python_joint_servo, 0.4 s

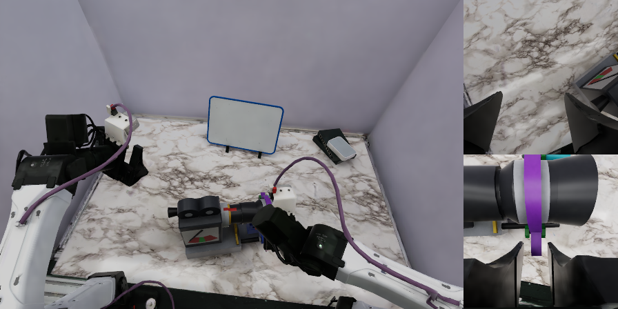R joints 61 67 53 -43 32 39, 188 -103 161, 68 14 -72, 22 -98 1, 31. L joints 10 63 73 -51 28 22, 288 290 286, 73 -33 -60, -42 -91 -1, 81. Camera -77 5 810, 63 4 -78, 9 -100 3
right.servo_j([1.060, 1.167, 0.925, -0.757, 0.555, 0.677])
right.gripper.move(0.031)
left.servo_j([0.166, 1.106, 1.282, -0.895, 0.485, 0.384])
left.gripper.move(0.081)

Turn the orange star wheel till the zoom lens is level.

right.servo_j([1.058, 1.157, 0.918, -0.750, 0.560, 0.672])
right.gripper.move(0.032)
